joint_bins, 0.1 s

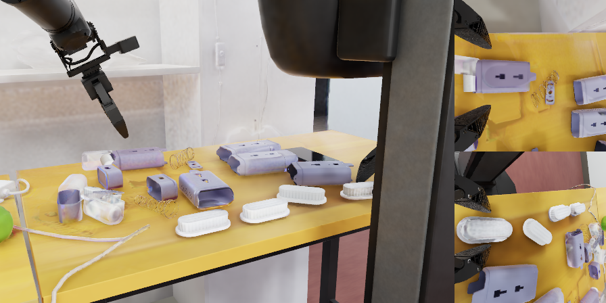R joints 13 -86 69 -129 -12 -4 -6, 61 -147 25, 19 68 -70, 97 -26 0, 56. L joints -68 50 -84 -77 16 13 -65, 497 214 80, -6 -41 -91, -99 14 0, 92. Camera -528 491 309, 85 -46 -25, -48 -88 0

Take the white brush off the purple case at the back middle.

128 124 128 124 128 128 127 158 128 128 128 128 128 128 128 255
